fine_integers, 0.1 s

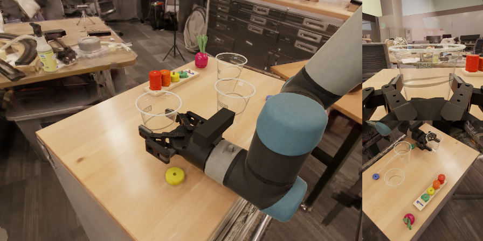R 613 186 53, 100 3 0, 3 -100 0, 74. Camera 332 437 349, 51 -60 -61, -75 -66 4
61330,18624,5297,-22034,-302,-22066,7410

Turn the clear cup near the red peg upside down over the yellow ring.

61323,18599,5265,-22051,-282,-22069,7400
